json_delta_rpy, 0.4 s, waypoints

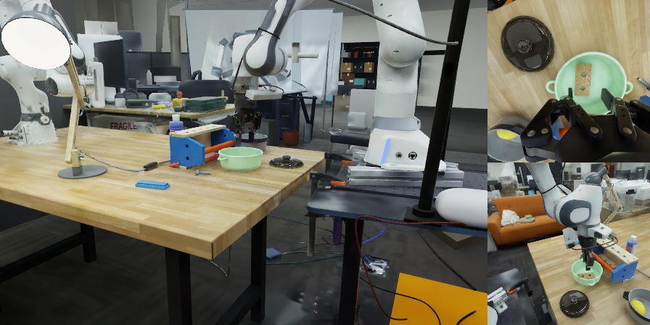R 468 5 92, 0 1 -100, 44 90 1, 56. Camera 17 1148 328, 36 -90 -25, -93 -37 0

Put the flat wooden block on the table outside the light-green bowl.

{"arm": {"position": {"x": 4.9, "y": 2.1, "z": -76.1}, "rotation": {"roll": -0.8, "pitch": -0.3, "yaw": -0.8}}}
